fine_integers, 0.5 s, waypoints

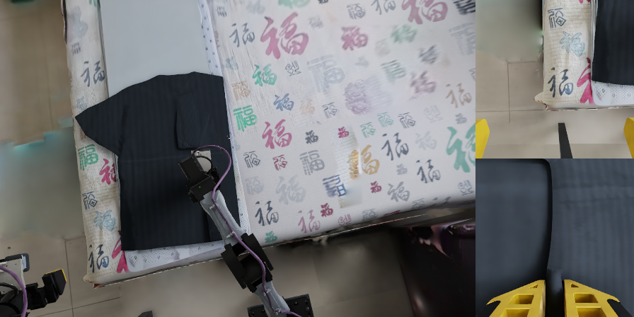R 510 -121 37, 40 -4 -91, -9 -100 0, 9. L 276 322 326, 45 -1 -89, 0 -100 1, 93. Camera 285 -187 1200, 21 -5 -98, -20 -98 1
50955,-12086,3669,30517,-1318,6464,901,27634,32166,32578,30456,39,7210,9300

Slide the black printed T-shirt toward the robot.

50172,-13840,8228,30565,-1182,5887,0,27631,32164,32584,30455,38,7212,9300
